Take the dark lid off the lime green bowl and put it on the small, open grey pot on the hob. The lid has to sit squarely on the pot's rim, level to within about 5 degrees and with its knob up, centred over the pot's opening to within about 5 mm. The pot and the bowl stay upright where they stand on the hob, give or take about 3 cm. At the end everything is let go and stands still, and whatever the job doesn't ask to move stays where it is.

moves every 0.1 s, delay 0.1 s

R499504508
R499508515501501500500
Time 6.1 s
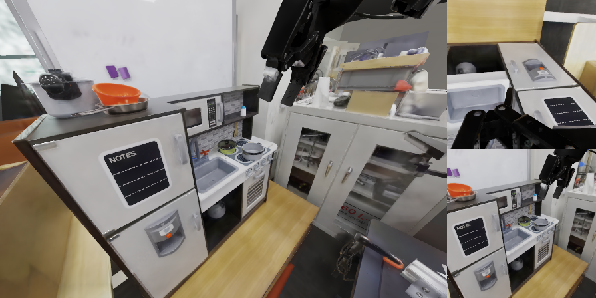C529 R520515312466594497435474428089e640458242

R498515528503502501500
R498520540504502501500
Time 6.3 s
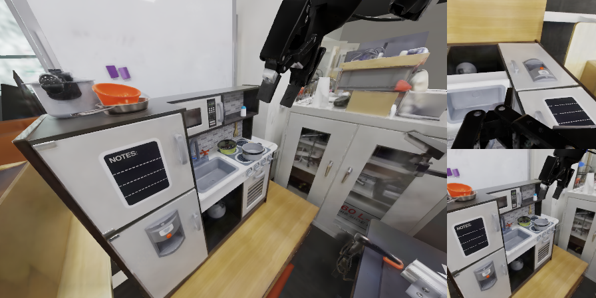C529 R520516313466594497435474429089e639457243

R499522542505501501500
R499523545506501501500
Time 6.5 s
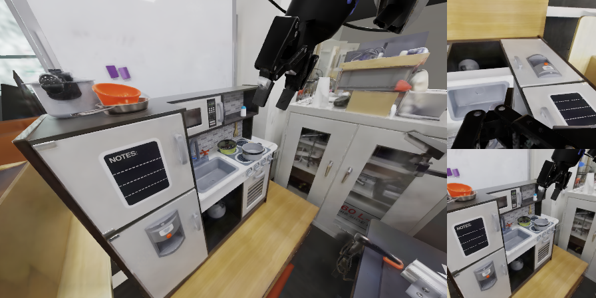C529 R520518318465594499434475430089e637457244

R499522546507502501500
R500522547507502501500
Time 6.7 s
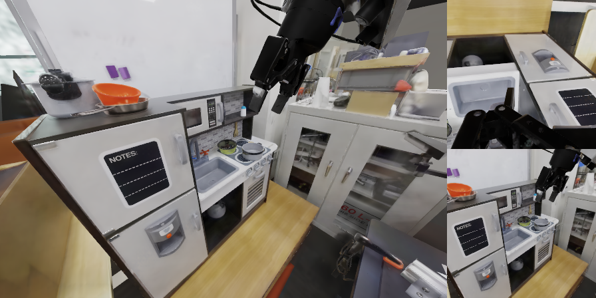C529 R519521323465594500433475430089e636456246

R501517536506501501500
R501517537506501501500
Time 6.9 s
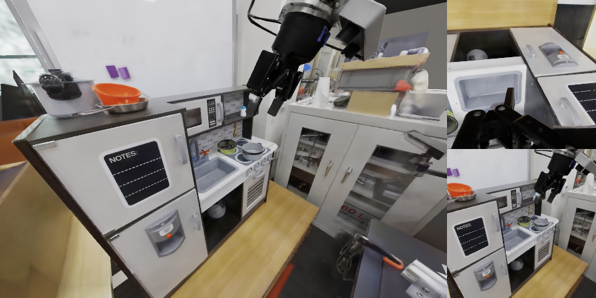C529 R519525331464593504432477430089e633455248

R501518540507502501500
R501520545508502501500
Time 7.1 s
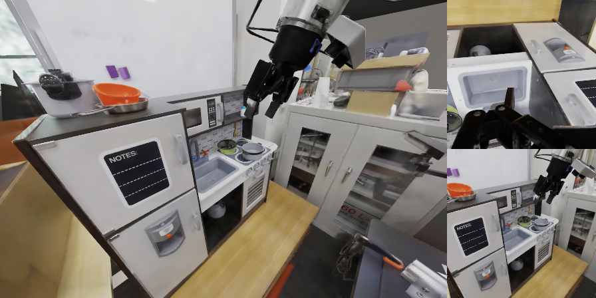C529 R519527336463593507431478431089e631455250

R502517537507501501500
R502518538507502501500
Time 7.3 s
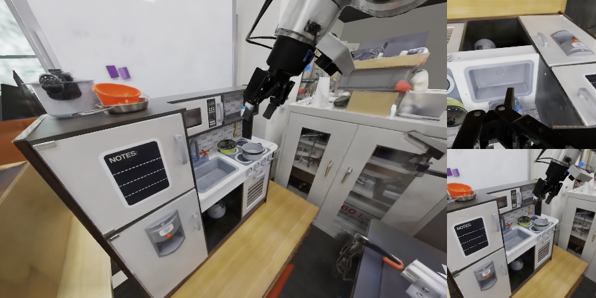C529 R519530341463592511430480432089e629455252

R501518540508502501500
R502519545509503501500
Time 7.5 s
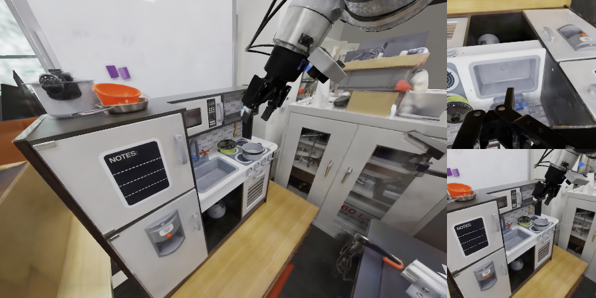C529 R519532345462592513429480432089e628454253

R502516536507502501500
R502517538508502501500
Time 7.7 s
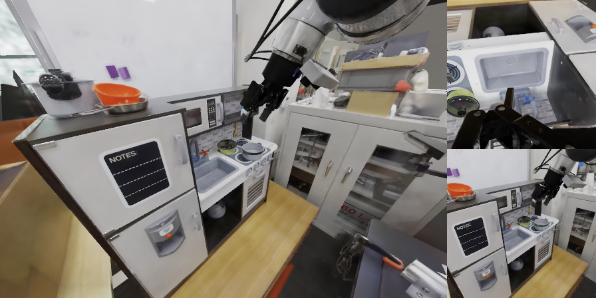C529 R519535352462591518428483433089e625454256

R502518540508502501500
R502520545510502501500
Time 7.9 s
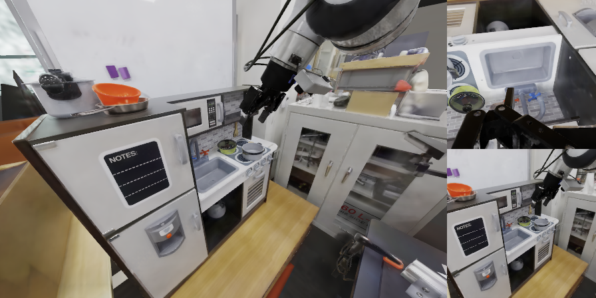C529 R519537356461590520427483434089e623454258

R502516537508502501500
R502518538508502501500
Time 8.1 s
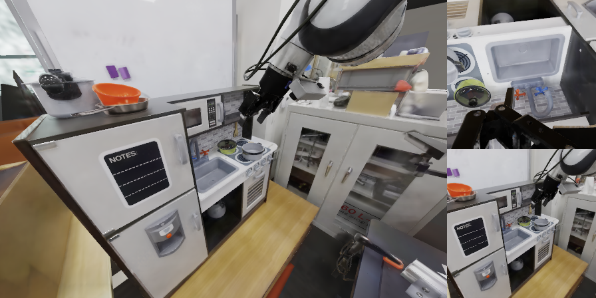C529 R519541363461588525426486435089e620454261

R501518540508502501500
R502519545509503501500
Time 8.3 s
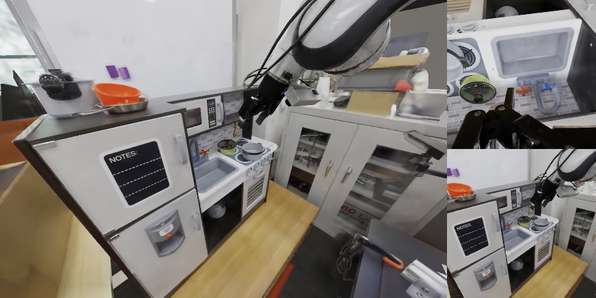C529 R519543368460587529425487436089e618454264

R502516537508502500500
R500516539508502500500
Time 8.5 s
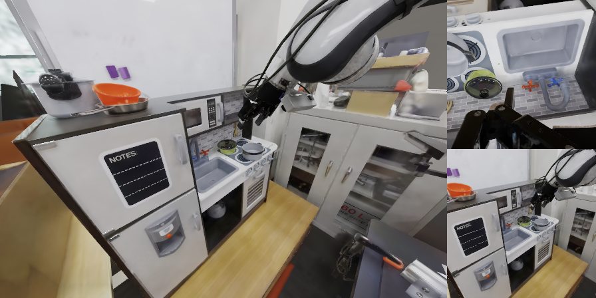C529 R519546373460586533423488437089e616454267

R498516542508502501500
R498517548509503501500
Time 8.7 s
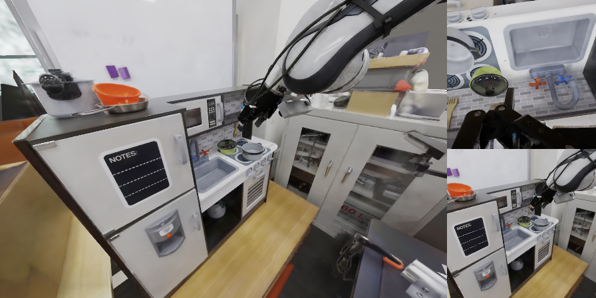C529 R520549378460584536422490438089e613455270

R498514541507502501500
R497516543507502500500
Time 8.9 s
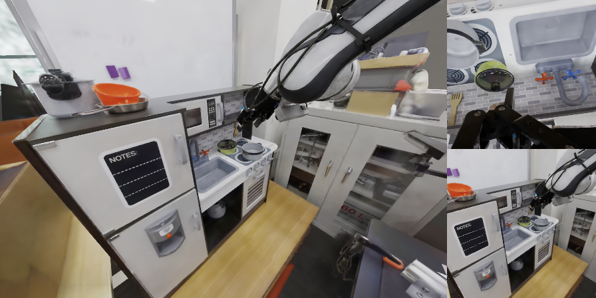C529 R520552383460582540421491439089e610456273

R496516545508502501500
R495518549509502501500
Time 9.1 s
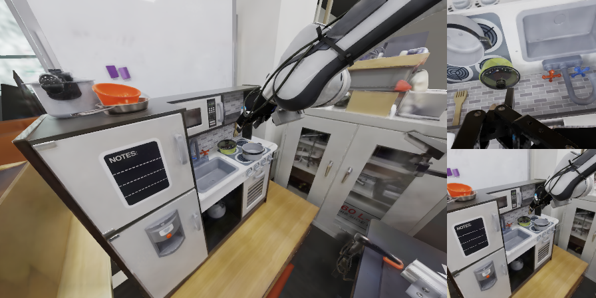C529 R520554388460581543420493440089e607457277

R496515541507502501500
R495517542507502501500
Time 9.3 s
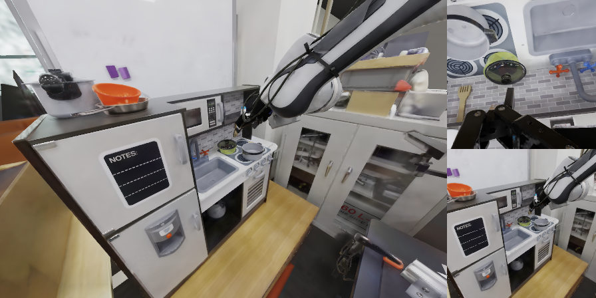C529 R519557394461579547419494441089e604459281

R494518544507502501500
R494519549508502501500
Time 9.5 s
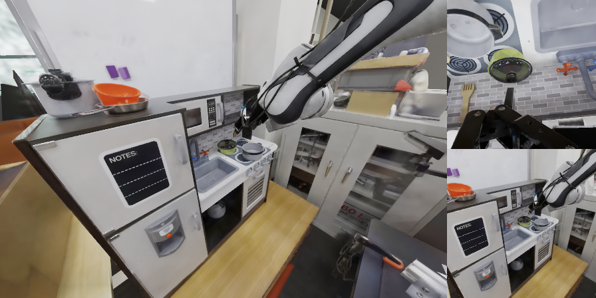C529 R519560399461578549418496442089e601461285

R494516541506502501500
R492518542506502501500
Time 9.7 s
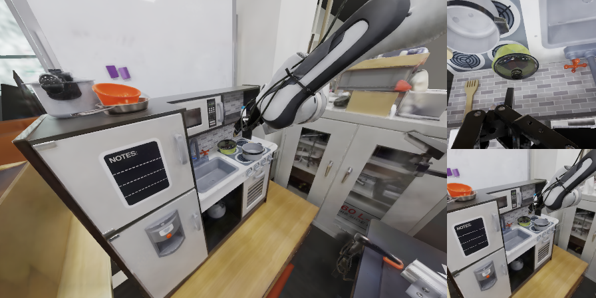C529 R519563404461576552418497443089e599463289

R490519543506502502500
R489520547506502502500
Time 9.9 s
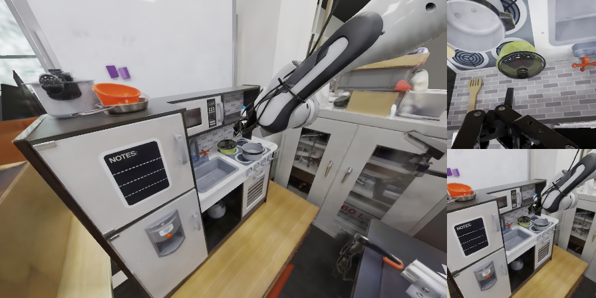C529 R519565408462575554417498444089e596465292

R491517540505501501500
R489519541505501501500
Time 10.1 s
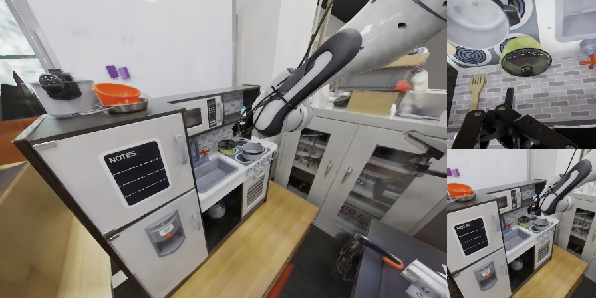C529 R518568413462573556416498445089e594468296

R487520541504501501500
R485520541504500501500
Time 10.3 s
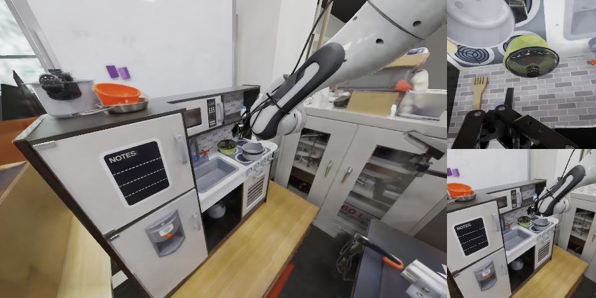C529 R517571418462572558416499446089e592471300

R487516536504500501500
R487515533503500501500
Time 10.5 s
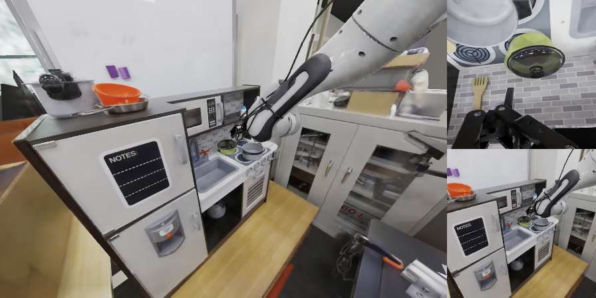C529 R516575423463572559415499447089e589476305

R488512528
R488510525
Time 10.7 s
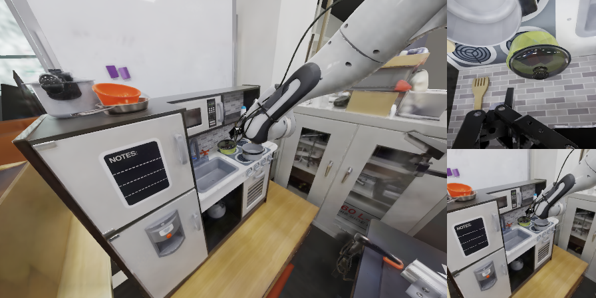C529 R515578427463571560415500447089e587479308

R489508522
R490507519
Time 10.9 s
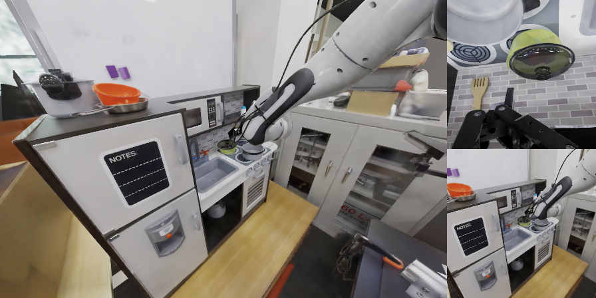C529 R513579430463571560415500448089e586482310

R492505515
R493504513
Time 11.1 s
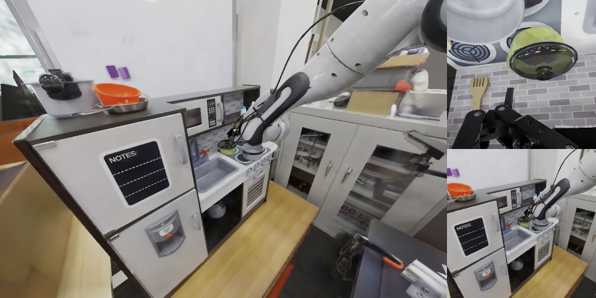C529 R513580432463570560415500448089e585484311

R493504512
R493504512
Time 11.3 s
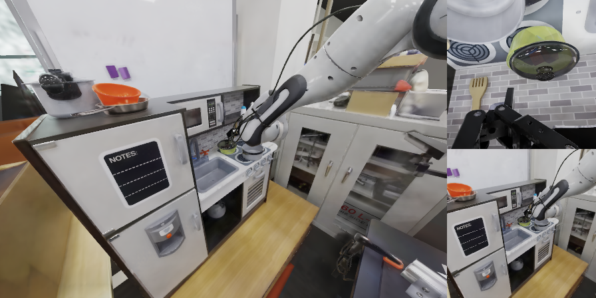C529 R512581433463570561415500448089e585485312

R493505512
R494505510
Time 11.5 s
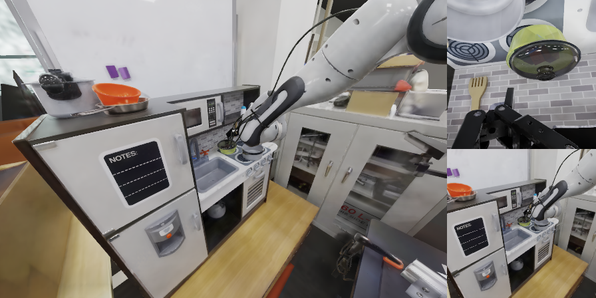C529 R511582434462570561415500448089e584486313

R496503508
R497502506
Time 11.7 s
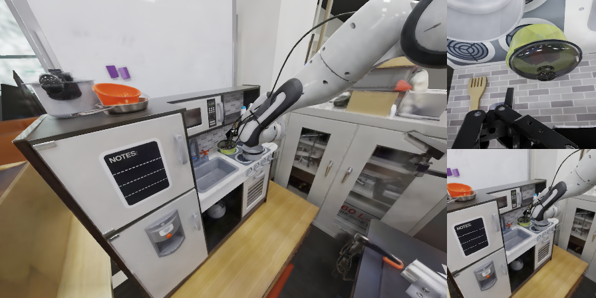C529 R511583435462570561415500448089e584488313

R498500505
R498499504
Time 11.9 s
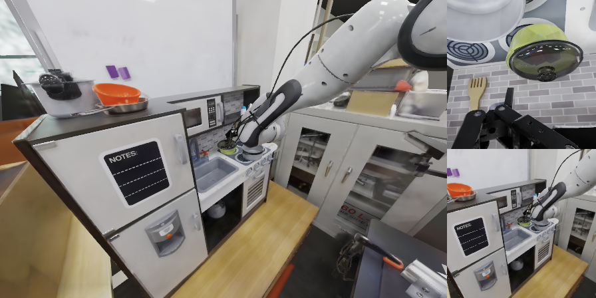C529 R511583436462569561415500448089e584488314

R498499503
R498500503
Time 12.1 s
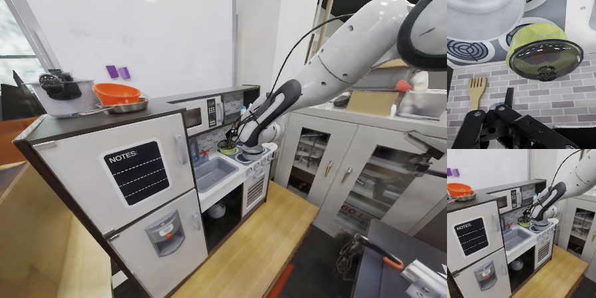C529 R510583436462570561415500448089e584488314

R499500502
hold
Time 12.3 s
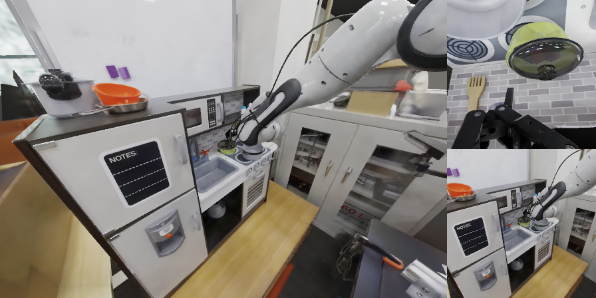C529 R510583436462570561415500447089e584488314

hold
hold
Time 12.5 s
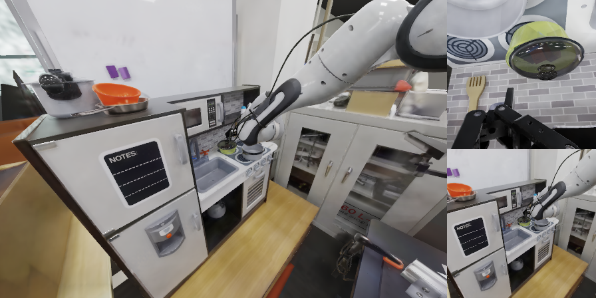C529 R510583437462570561415500447089e584489314

hold
hold
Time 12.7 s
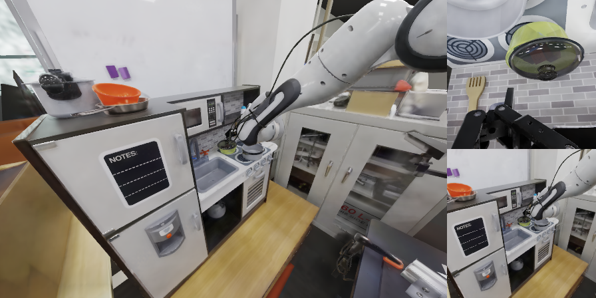C529 R510583437462570560415500447089e584489314

hold
R496502504500500500464
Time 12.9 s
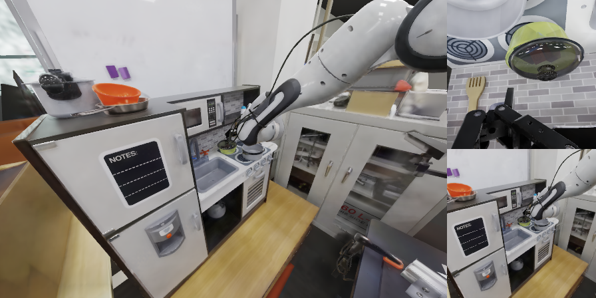C529 R510583437462570560415500447089e584489314

R493505509500500500464
R487511517500500500468
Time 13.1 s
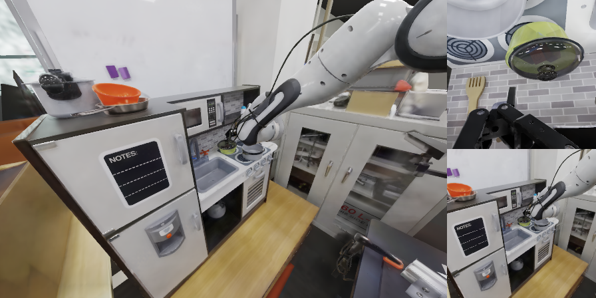C529 R510583437462570560415500447080e584489315

R483515524501500500479
R485514521501500500489
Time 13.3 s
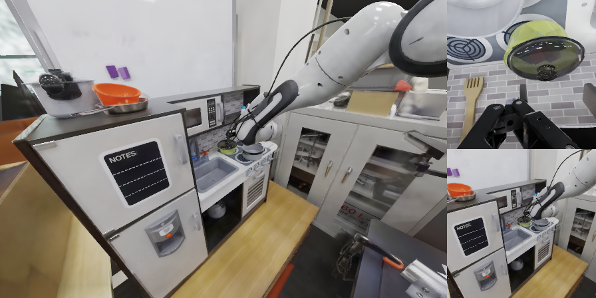C529 R509584438462570560415500447064e583490315

R486515521
R488515520
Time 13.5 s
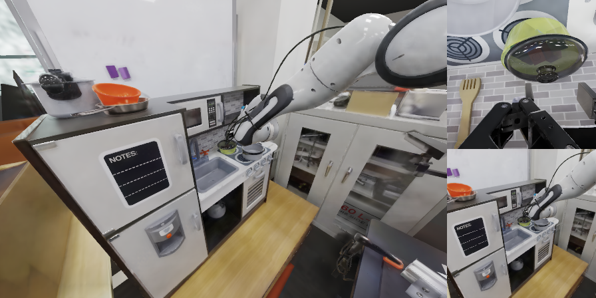C529 R507586441462570560416499446053e582494317

R489513519
R492509515
